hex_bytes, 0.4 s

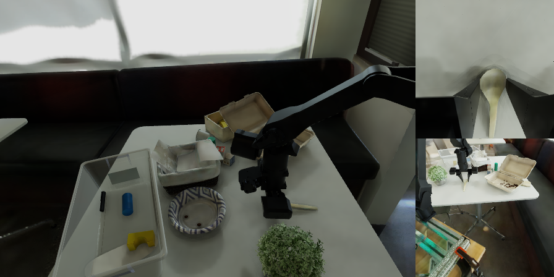R 134 510 422, 0 100 0, 9 0 100, 33. Camera 523, -4 56 83, 100 7 0

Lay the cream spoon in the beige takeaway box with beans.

7FE89A6897DC82A722A4B
